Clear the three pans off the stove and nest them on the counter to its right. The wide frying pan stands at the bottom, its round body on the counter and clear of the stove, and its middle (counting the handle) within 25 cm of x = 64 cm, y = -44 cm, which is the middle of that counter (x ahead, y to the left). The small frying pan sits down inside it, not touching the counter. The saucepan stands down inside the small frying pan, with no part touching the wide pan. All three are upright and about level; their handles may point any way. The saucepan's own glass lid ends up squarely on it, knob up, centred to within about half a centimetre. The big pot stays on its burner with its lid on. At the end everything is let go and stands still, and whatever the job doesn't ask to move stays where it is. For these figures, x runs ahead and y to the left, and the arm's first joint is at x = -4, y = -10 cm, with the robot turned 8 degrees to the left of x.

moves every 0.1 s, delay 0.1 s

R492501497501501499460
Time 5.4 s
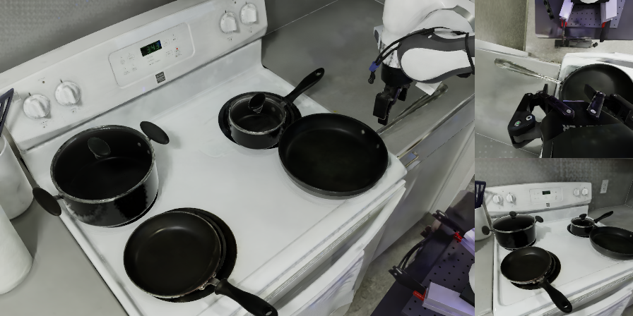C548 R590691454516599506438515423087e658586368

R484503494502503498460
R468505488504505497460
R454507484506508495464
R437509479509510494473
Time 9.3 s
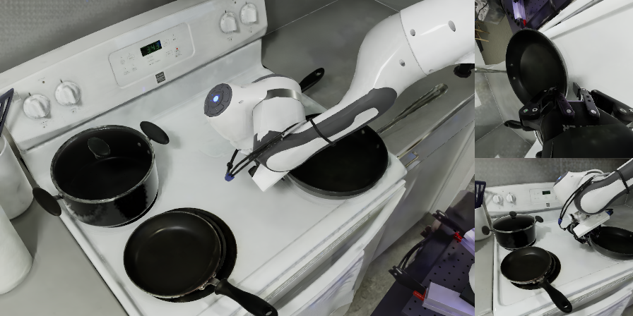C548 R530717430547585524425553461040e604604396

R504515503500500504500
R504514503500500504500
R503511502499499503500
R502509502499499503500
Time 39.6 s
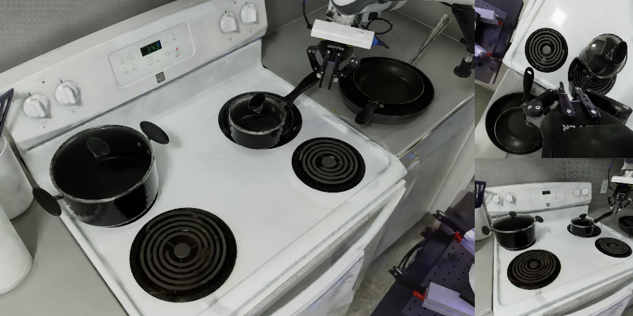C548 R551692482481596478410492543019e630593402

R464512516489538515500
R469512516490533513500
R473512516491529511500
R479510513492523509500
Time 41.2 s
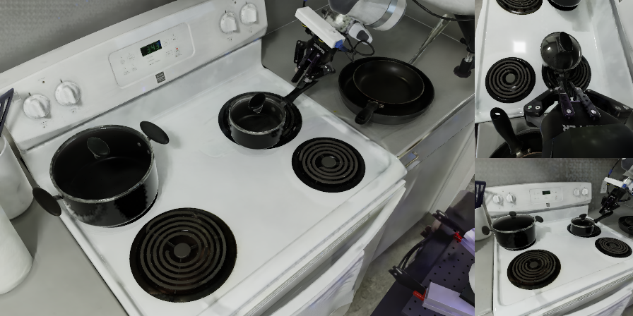C548 R537696489452586481444487582019e628596407

hold
hold
hold
hold
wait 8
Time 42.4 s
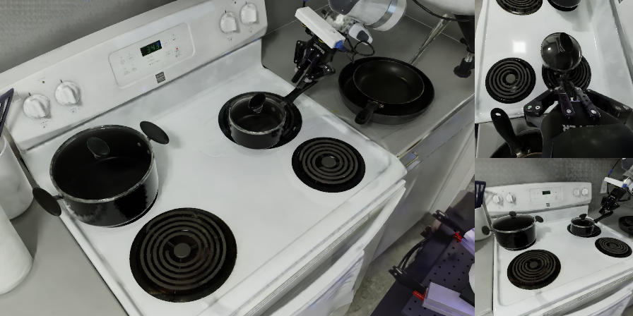C548 R537695489452586481444487582019e628596407

hold
hold
R498510500501499500537
R496519500501499500537
R494528500500500500535
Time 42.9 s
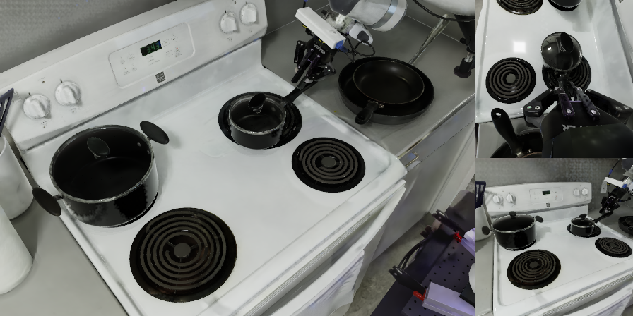C548 R537697488452586481444487582035e628596407

R491534501500500500526
R490534502500500500517
R489532503500499500508
R489526504
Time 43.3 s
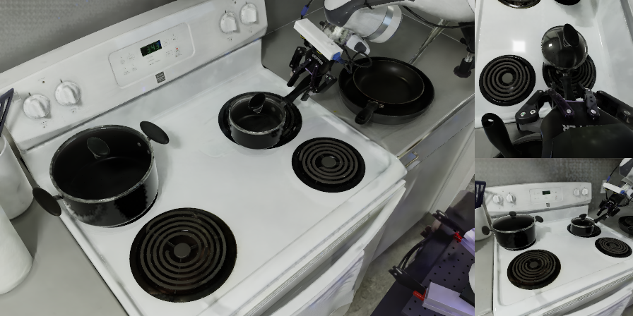C548 R536705488453586481444487582056e626597409

R490521504
R490516505
R490514505
R491510505
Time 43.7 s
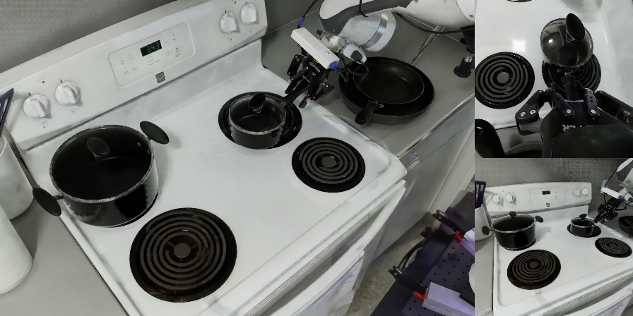C548 R536710488453586481444488582056e625599410

R491508505
R492506505
R492505505
R492504505
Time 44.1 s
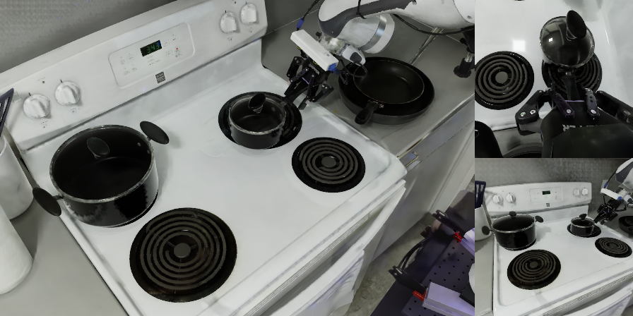C548 R535710488453586481444488582056e624599411

R492504505
R492504505
R493503504
R496502503
R498501502
